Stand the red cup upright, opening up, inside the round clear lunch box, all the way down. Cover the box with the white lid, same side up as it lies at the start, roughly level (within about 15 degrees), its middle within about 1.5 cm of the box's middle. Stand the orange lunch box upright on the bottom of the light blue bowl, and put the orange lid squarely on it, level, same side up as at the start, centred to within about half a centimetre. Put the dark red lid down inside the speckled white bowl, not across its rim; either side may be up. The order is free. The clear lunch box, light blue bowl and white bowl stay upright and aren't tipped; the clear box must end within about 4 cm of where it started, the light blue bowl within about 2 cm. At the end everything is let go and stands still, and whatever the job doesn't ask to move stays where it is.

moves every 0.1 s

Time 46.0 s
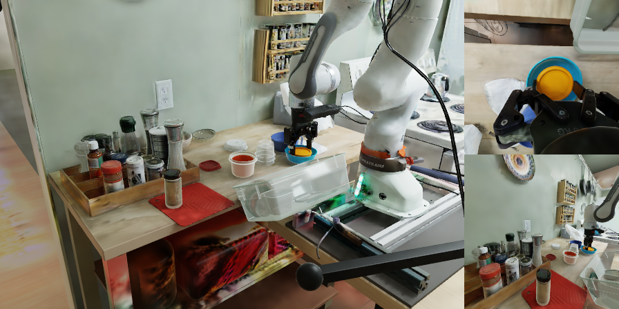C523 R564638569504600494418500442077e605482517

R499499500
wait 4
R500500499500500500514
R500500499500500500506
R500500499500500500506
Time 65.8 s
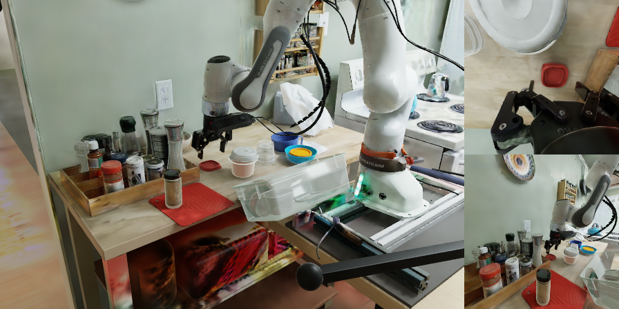C523 R483636558490598514420501440088e573494532

R492508500
R493505500
R493502499
R494500499
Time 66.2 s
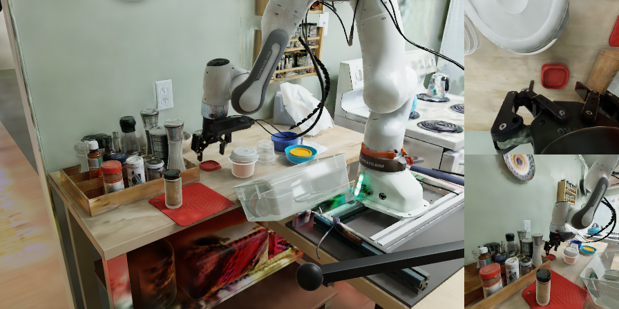C523 R482638558490599514420501440088e571495533

R494499499
R494499499
R496499500
R497500500
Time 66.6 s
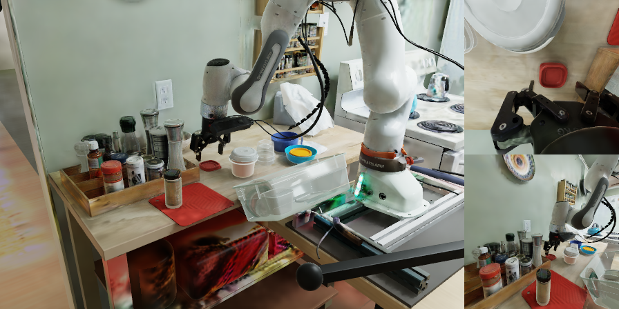C523 R481638558489598515420500440087e571495533

hold
hold
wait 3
R500506500
R500512501500499500500
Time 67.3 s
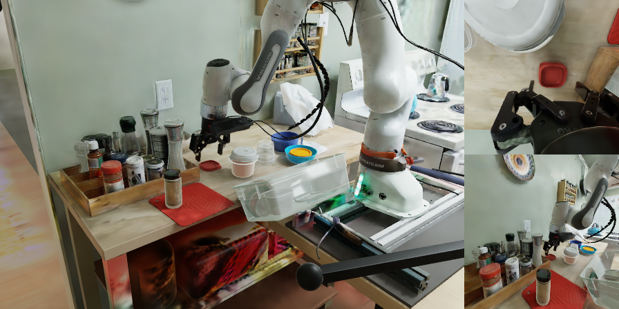C523 R481639558488598515420500440087e570496533

R500516501
R499518500500498500500
R499515500
R498512500
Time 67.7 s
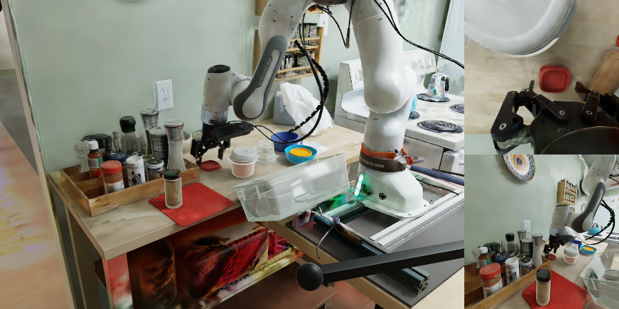C523 R481643558488598515421500439087e568498535

R498507500
R498504500
hold
hold
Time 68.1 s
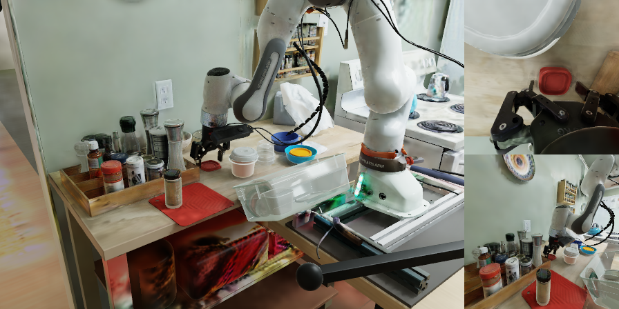C523 R481645558488598515421500438087e566499535

hold
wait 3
R501500500500500500460
R501500500500500500460
R501500500500500500460
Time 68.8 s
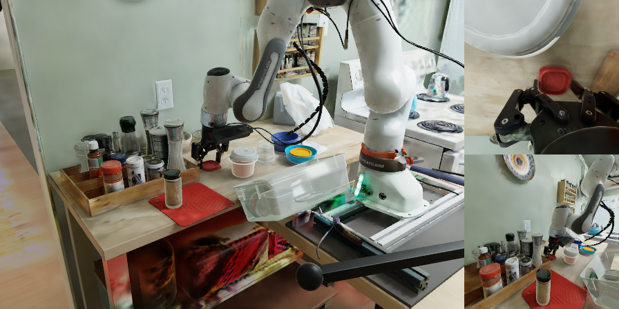C523 R481645558488598515421500438071e566499535

R501500500500500500460
R501500500500500500460
R501500500500500500460
R501500500500500500460
